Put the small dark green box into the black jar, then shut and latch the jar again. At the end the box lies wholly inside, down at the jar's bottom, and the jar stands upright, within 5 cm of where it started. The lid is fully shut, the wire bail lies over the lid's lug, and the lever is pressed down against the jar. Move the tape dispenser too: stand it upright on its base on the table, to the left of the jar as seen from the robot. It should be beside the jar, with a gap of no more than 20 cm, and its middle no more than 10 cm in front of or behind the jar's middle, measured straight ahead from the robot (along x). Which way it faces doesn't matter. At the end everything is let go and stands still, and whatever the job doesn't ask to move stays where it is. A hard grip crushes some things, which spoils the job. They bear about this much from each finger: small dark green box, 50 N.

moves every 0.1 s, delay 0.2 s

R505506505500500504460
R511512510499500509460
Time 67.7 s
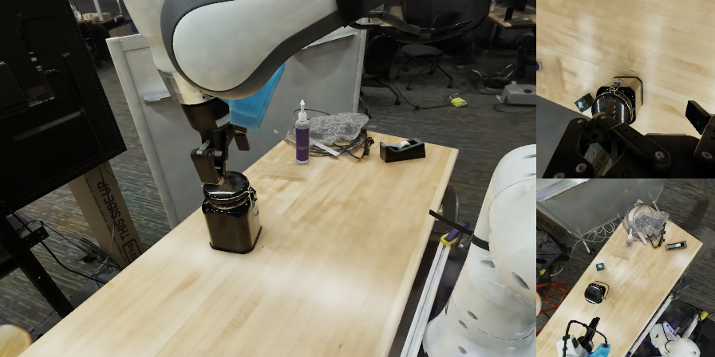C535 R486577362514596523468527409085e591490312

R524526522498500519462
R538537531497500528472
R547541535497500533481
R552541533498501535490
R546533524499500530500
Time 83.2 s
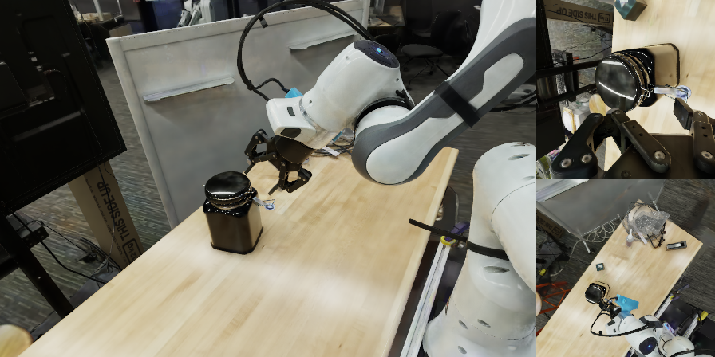C535 R492601385444579524571561465060e614495328

R491506513502500497500
R492503511
R493501510
R493501509
R494501508
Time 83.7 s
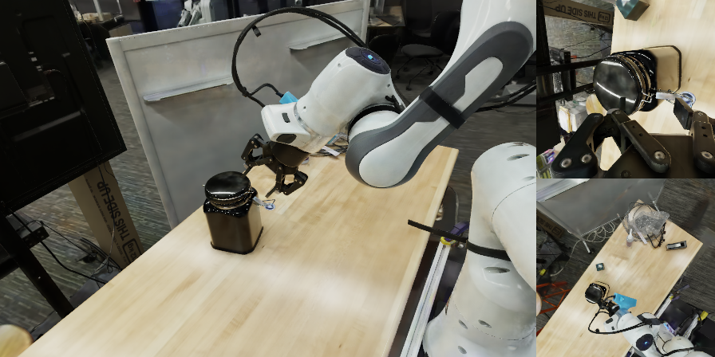C535 R490603386444580524572561466060e608493330

R495502506
R497502503
hold
hold
hold
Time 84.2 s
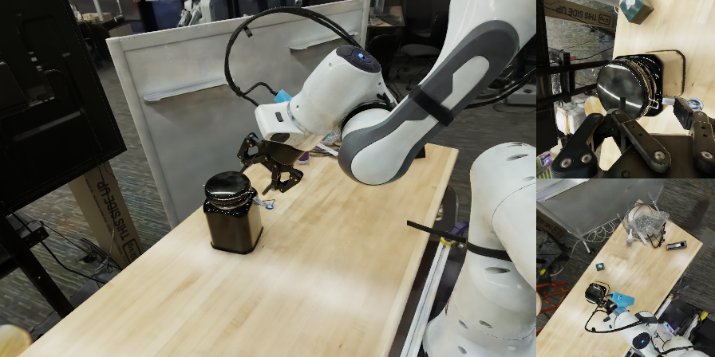C535 R488603389446580525574560468060e605492331

R501499498
R501499498
R501499498
R501499498
R501499498
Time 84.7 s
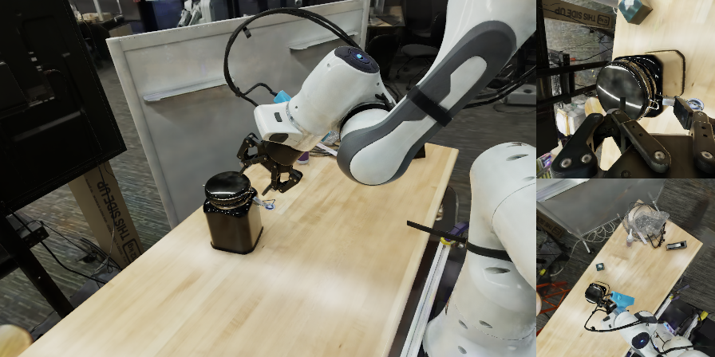C535 R488603389446580525573560467060e605492331

R501499498
R501499498
R501499498
R501499498
R501500498
R502500498
R502501499
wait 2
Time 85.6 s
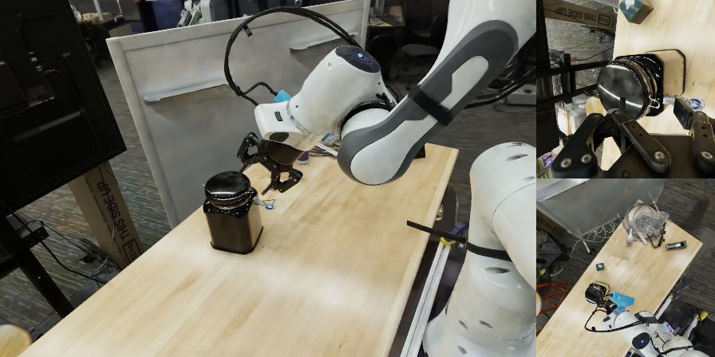C535 R488603388445580525573560466060e605492331

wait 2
R496503502
R491506502500502500500
R485508503500503500500
R481510504501504500500
R480510508501503499500
R480510512501503498500
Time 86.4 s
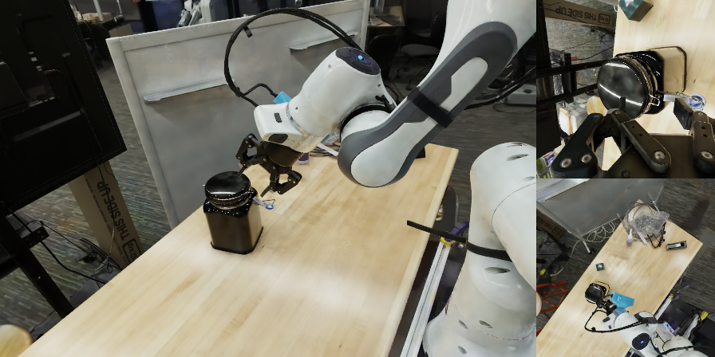C535 R487603387445580525572560465060e603492331

R484507513
R486504511
R488502507
R489502505
R490501504
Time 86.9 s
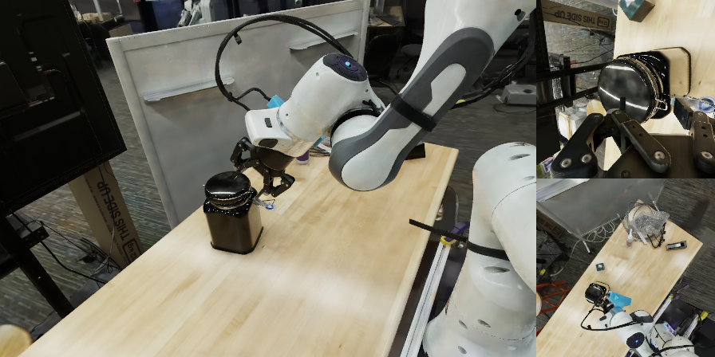C535 R484605389447580527572560464060e596491331

R490501504
R491502503
R493502502
R496502502
R499501501
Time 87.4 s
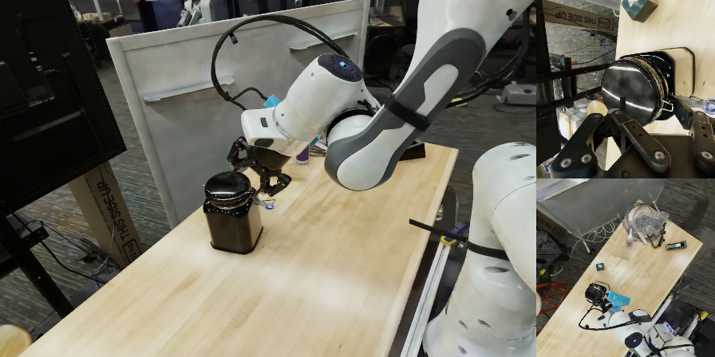C535 R482606389447580527572560464060e594490331

hold
R501498500
R501498500
R501498500
R501498500
R501498500
R501498499
R501498499
R501498499
R501498499
R501498499
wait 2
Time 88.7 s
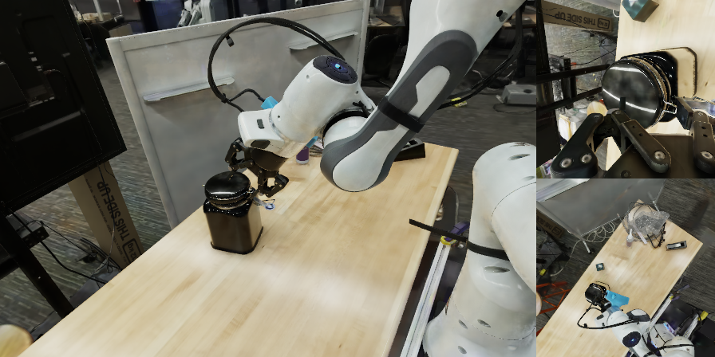C535 R482606390447580527572560464060e592490332

hold
R502501499
R502501499
R502501500
R502502500
R500498501
R497494502
R495487503
R493480504
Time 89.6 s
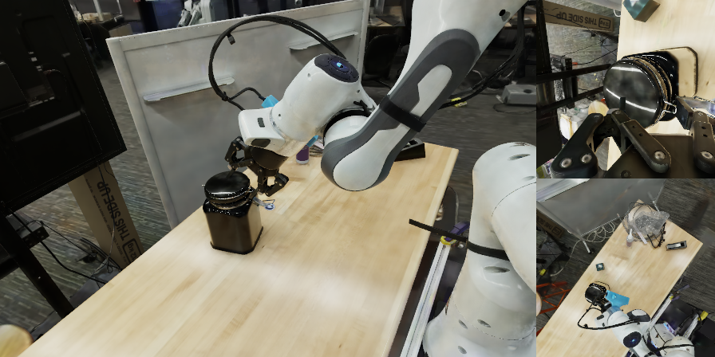C535 R481605390446580527571560463060e594490332

R491474505501499499492
R490469507501499499492
R488466509501499499495
R487464510
R485465512500499496490
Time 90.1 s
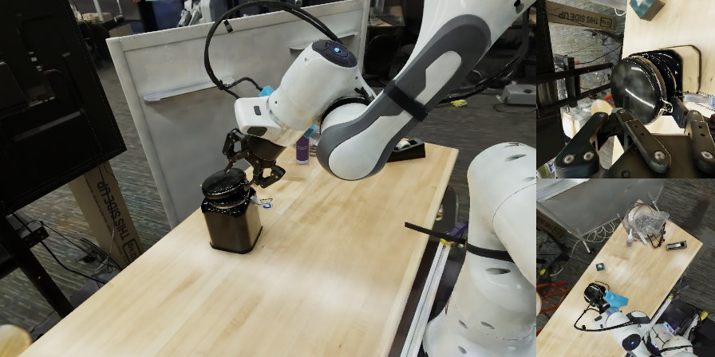C535 R480598390446580526571560462052e600491333

R483467512499499494490
R481471513497499490485
R479475515495499487494
R477479516493499484495
R475482517492499481500
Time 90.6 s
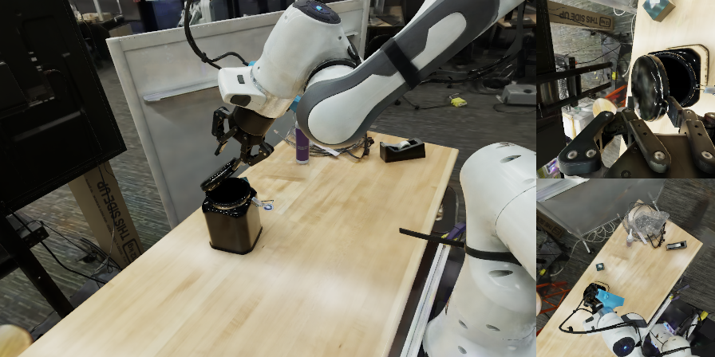C535 R475587392451584523574554460036e604493335

R473487519492499479500
R471490521492499477500
R469493523493499475500
R468494524493499474500
R467496525494499473500
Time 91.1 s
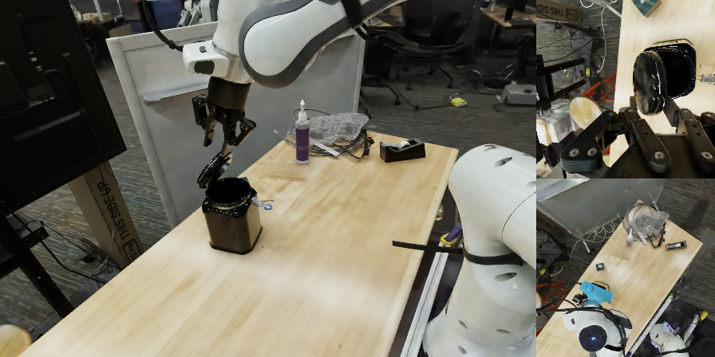C535 R470582394471595508584529455036e591492338

R467498525494499473500
R466500525495498472500
R466502525495497471500
R468506526495497471500
R469510525494497472500
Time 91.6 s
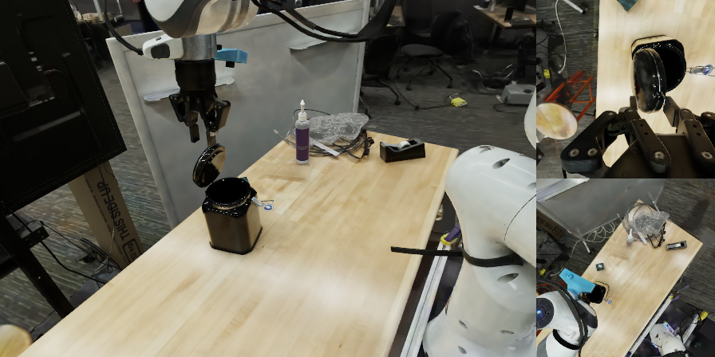C535 R463579398498600492588498453036e559496333

R471513524494497474500
R474515522494497476500
R480515519496497482500
R483512516499497489500
R488509511501498493500
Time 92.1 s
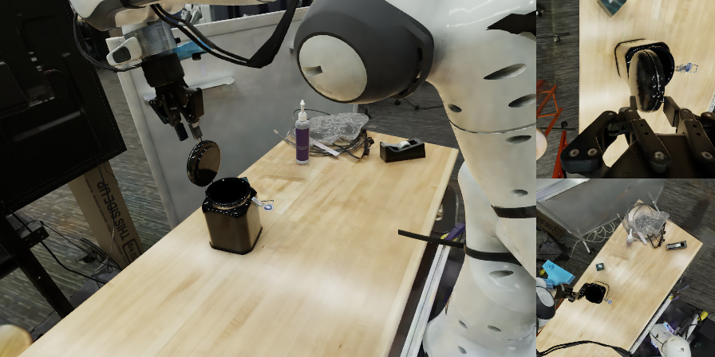C535 R456580402525595483585470456036e531513336

R492507506501498495500
R495506504501499496500
R496507504500500497500
R496508505
R497506504
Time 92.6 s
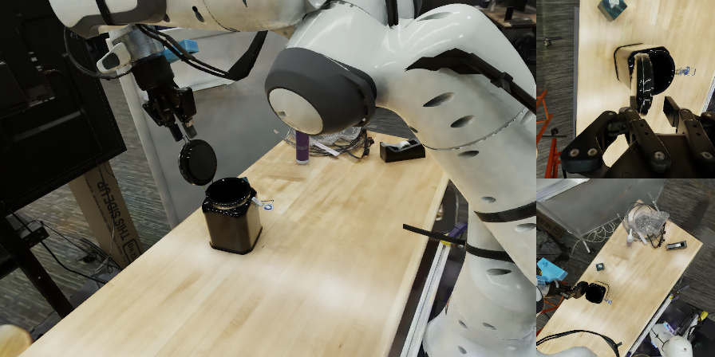C535 R454580404530594484584466458037e524522341

R496502502
R497498499
R498496497
R499496497
R500498498
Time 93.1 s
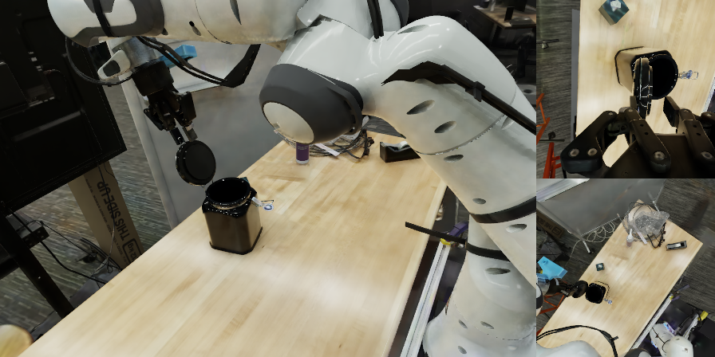C535 R453583405531594484584465458037e522525343

R501499498
R501499498
R501499498
R501499498
R501499498
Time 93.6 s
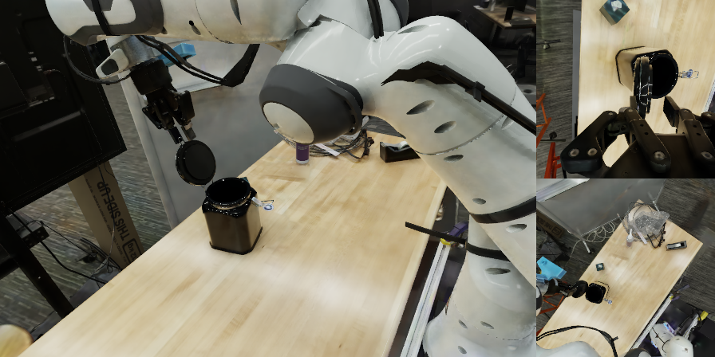C535 R452582405531594485583465457037e523525343

R501499498
R502500498
R502500498
R502501498
R501501498
R501501498
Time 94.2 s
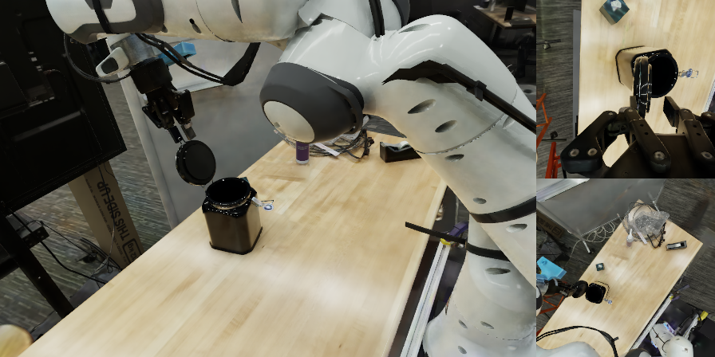C535 R453582405531594484583465457037e523525343

R500501499
hold
hold
hold
hold
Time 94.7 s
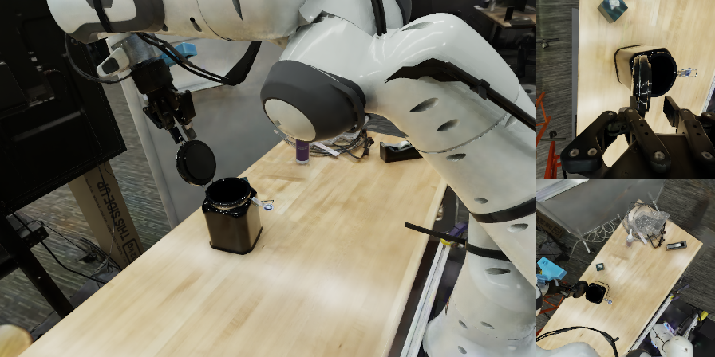C535 R453582404531594484583465457037e523524343

hold
R496504503501500501500
R492508506502500503500
R488513508503500505510
R485518510504500506510
R484522509505500508517
R484524509505501510509
R486524507505501510508
R489522505504501509500
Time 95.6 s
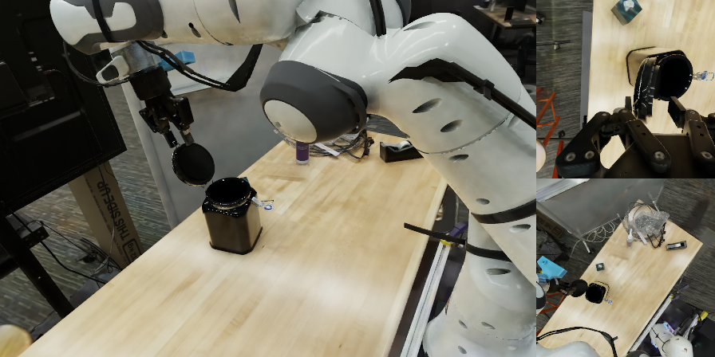C535 R448588407524596489586473456056e523524341

R491520504503501508500
R492520504503500508500
R493516505502500506500
R493513505501500504500
R496507504
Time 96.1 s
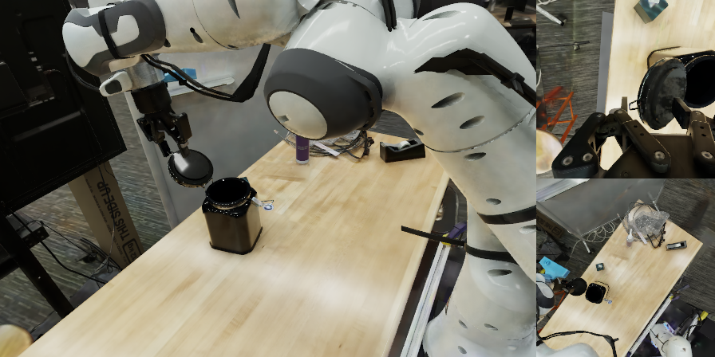C535 R443596409515599493587484454056e524521338

R496503505
R496501506
R496501506
R496501506
R496501506
R497501506
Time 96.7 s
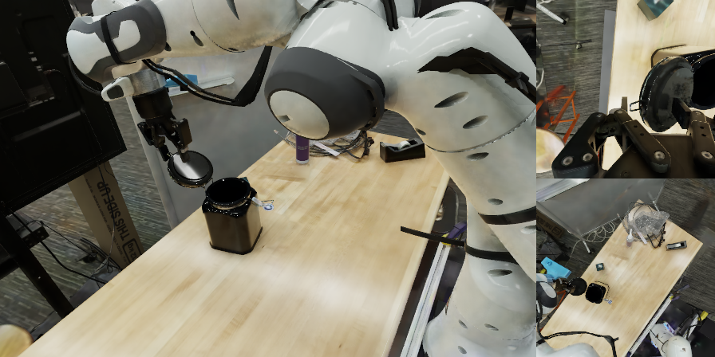C535 R443598409514599493587484454056e524521337

R498501505
R499501505
R500501504
R500501503
R499501502
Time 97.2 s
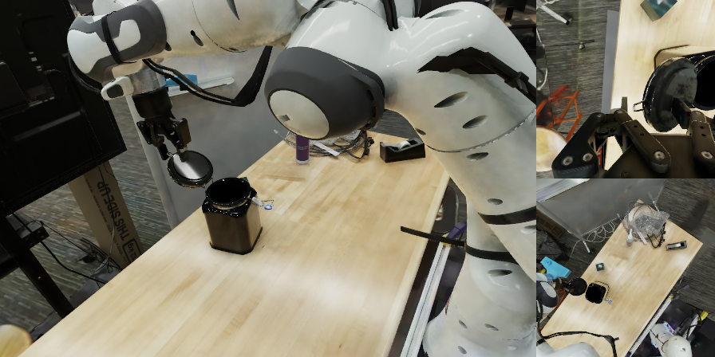C535 R442598410513599493587486454056e524521337

hold
hold
hold
hold
hold
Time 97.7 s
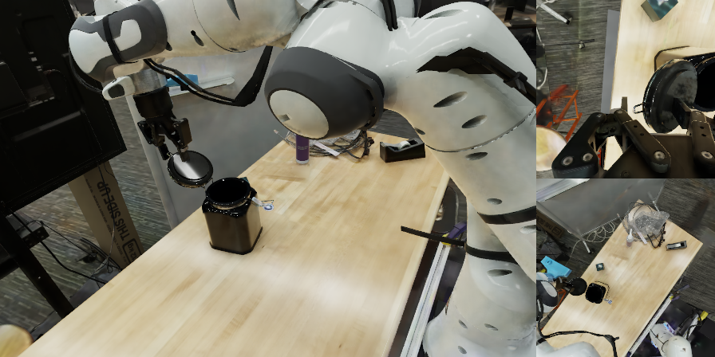C535 R442598410513599493588485454056e524521338

hold
R498489502
R497478502
R498468502500501500518
R500461501500502499518
R511469505500508499515
R521479509501514499506
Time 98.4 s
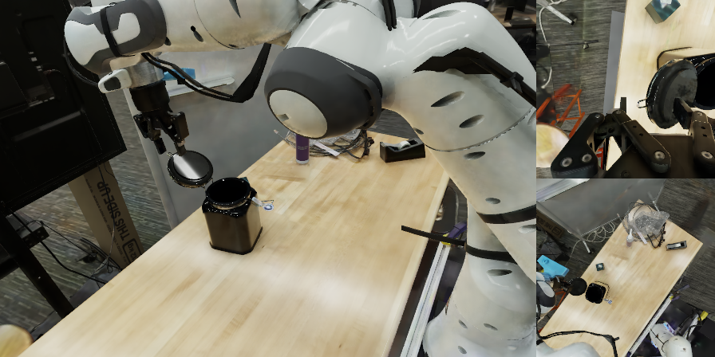C535 R440592412511599494588488455068e524521339

R541488519502527500500
R558493527503537501500
R568498532504544503500
R574503530504547504500
R569516521503542505500
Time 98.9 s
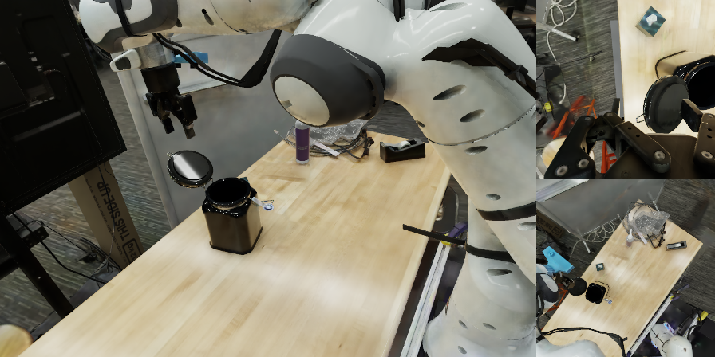C535 R450587424507600497571493430074e528517340

R561529513502537504500
R549549504501529503500
R539564499500523502500
R527575494500515502500
R519579491499510501500e496504502
